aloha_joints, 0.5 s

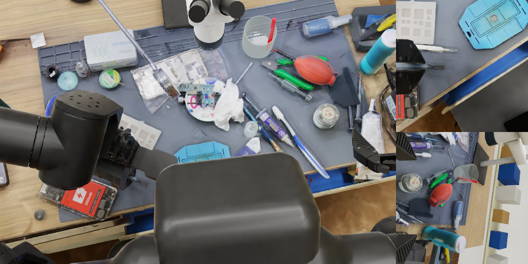R joints 68 -10 -48 -159 -33 35 28, 269 -340 153, 78 22 -58, 30 -95 3, 108. L joints 71 134 52 -149 36 63 -34, 235 154 49, 0 0 -100, -87 49 0, 9. Camera 24 32 1050, 28 -3 -96, -12 -99 0
[1.244, 2.337, 0.908, -2.594, 0.634, 1.102, -0.588, 0.09, 1.180, -0.173, -0.841, -2.779, -0.572, 0.613, 0.486, 1.00]

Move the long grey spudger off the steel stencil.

[1.301, 2.338, 0.871, -2.560, 0.601, 1.089, -0.547, 0.02, 1.180, -0.173, -0.841, -2.779, -0.572, 0.613, 0.486, 1.00]
